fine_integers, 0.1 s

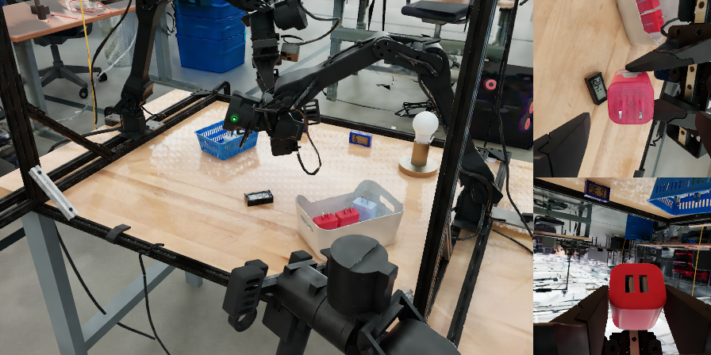R -27 -4 191, 84 48 -27, -52 84 -13, 34. L -2 24 224, -56 -43 -71, -65 -30 70, 69. Camera -984 -504 647, 76 41 -50, 48 -88 0
-2749,-443,19117,-5937,17548,2705,3415,-248,2407,22376,20537,-12160,-3662,6886

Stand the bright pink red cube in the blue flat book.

-2839,-224,19433,-5911,17554,2682,1896,-53,2181,22058,20476,-11979,-3674,4884
